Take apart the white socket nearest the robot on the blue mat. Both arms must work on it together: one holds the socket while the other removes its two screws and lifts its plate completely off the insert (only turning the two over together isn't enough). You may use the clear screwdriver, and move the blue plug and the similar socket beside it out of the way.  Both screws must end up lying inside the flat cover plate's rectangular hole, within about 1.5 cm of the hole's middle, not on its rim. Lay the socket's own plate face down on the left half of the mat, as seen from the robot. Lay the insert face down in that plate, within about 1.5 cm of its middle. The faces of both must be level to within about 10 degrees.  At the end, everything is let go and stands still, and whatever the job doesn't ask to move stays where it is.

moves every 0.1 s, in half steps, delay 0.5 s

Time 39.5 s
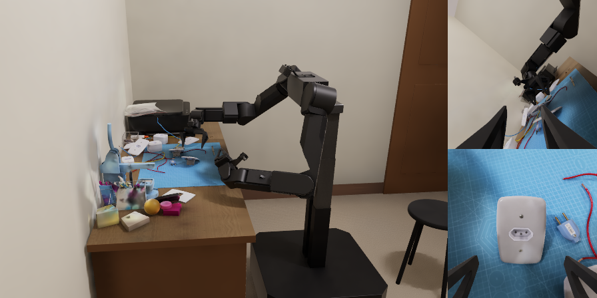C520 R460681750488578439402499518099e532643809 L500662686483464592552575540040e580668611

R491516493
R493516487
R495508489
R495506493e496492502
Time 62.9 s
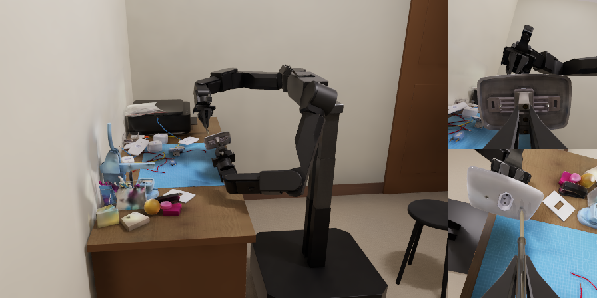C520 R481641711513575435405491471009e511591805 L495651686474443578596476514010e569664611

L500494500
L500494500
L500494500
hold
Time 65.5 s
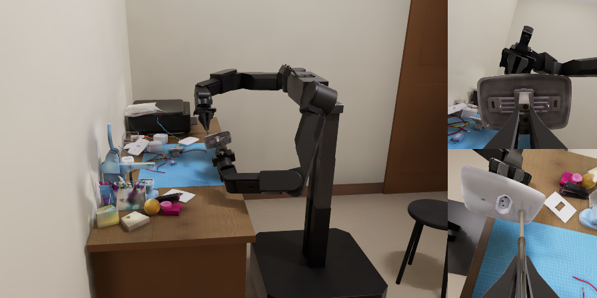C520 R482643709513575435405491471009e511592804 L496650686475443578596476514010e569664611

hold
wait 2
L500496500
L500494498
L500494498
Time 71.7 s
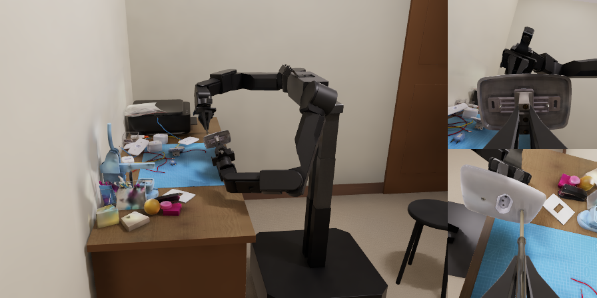C520 R481642708512574434405490471009e510592803 L495649684474443578596476514010e568663609

R502500498497496508492
R502498500495496508492 L502496504
R502498502495496508492 L502496504
R502496502497496508492 L502496504
R502496504497496508492 L502496504
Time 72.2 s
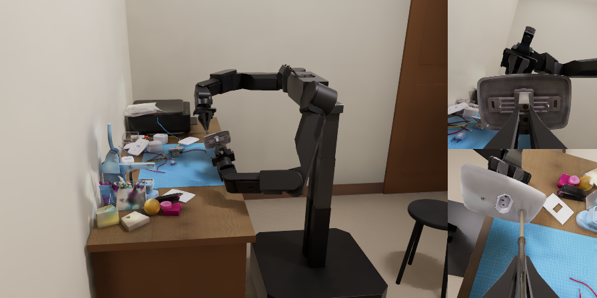C520 R481642707511575434405488471009e510592803 L495649684474444578596476515010e569663609

R502498504495496508492 L502496504
R504498504495496508492 L502496504
R505496507495496508492 L501496506
R505496509495496508492 L503496506
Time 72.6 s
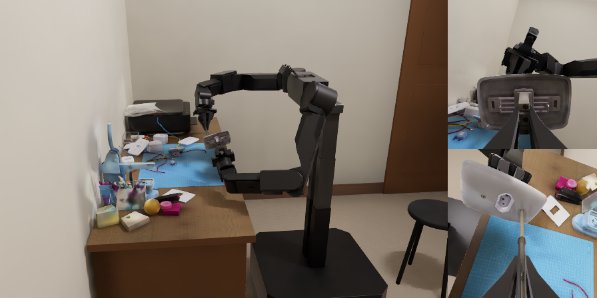C520 R481642707508574434407482468009e510594803 L495650684473444579596476515010e569663609

R505496507495496508492 L501496506
R505496509497496508492 L501496506
R505496507495496508492 L501496506
R503496508 L501496506
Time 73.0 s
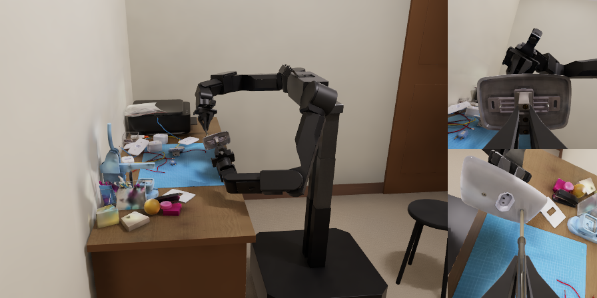C520 R481643706506574433409476466009e511595804 L495650683473444579596475516010e569663609

R505498509 L501496506
R501498508 L501496506
R503498508 L501496506
R503498508 L501496506
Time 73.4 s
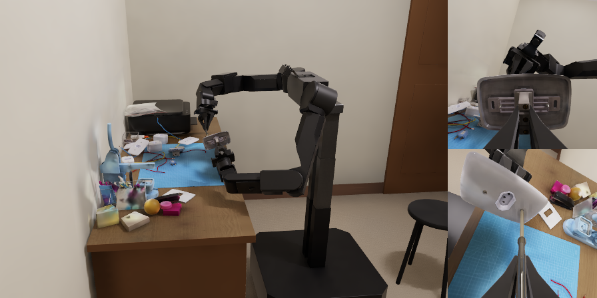C520 R481643706503573432412470464009e511596805 L495650683473444579596475516010e569663609

R503498508 L501496506
R503498508 L501496506
R503498508 L501496506
R501498510498500504492 L501496506
R501496510497498510492 L501496506
R503496510495496510492 L501496506
R503494510495496510492 L501496506
R501496510495496510492 L501496506
R501494512495496510492 L501496506
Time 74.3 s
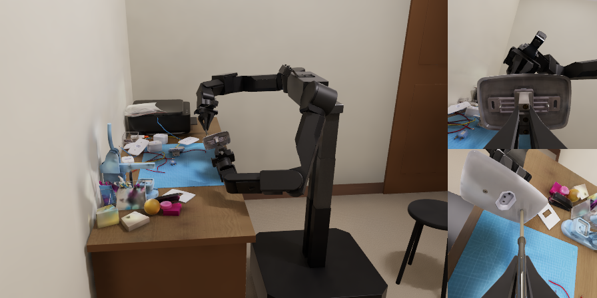C520 R481643706502573431413468463009e512597805 L495650683473444579596475516010e569663609

R501494512495498510492 L501496506
R501494512497498510492 L501496506
R503496510497496510492 L501496506
R501494510495496512492 L501496506
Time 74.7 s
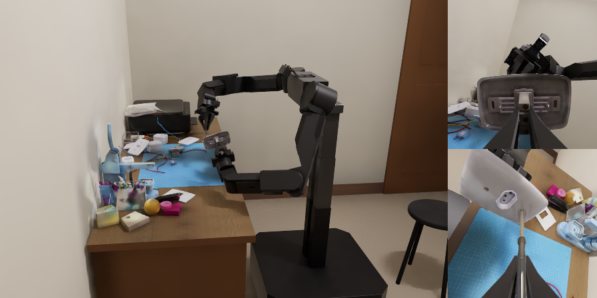C520 R481643706499571430416461461009e513598807 L495650683473444579596475515010e569663609

R501496512495498510492 L501496506
R501496512495498510492 L501496506
R499494512495496510492 L501496506
R501494512495496510492 L501496506
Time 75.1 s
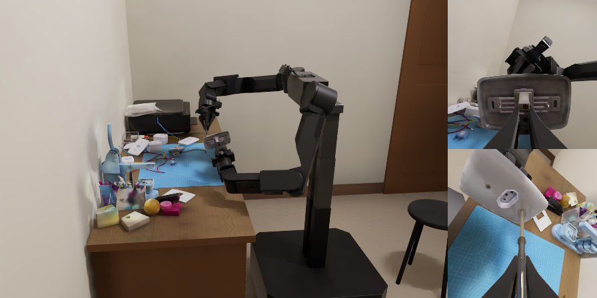C520 R481643706496570429421455460009e513600808 L495650683473444579596475515010e569663609

R501494510497498510492 L501496506
R501496512497498510492 L501496506
R499496512495496512492 L501496506
R501496512495498510492 L501496506
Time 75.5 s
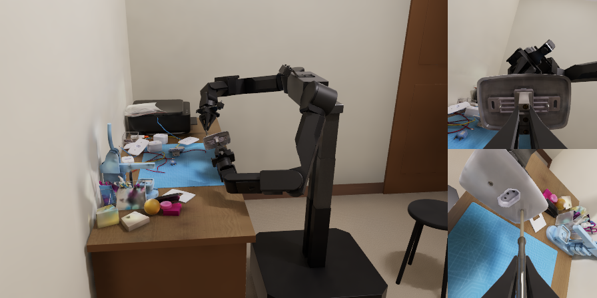C520 R481643706493568427426448458009e514601809 L495650683473444579596475515010e569663609

R501496512495498510492 L501496506
R501496512497496510492 L501496506
R501496512 L501496506
R499496510 L502496504
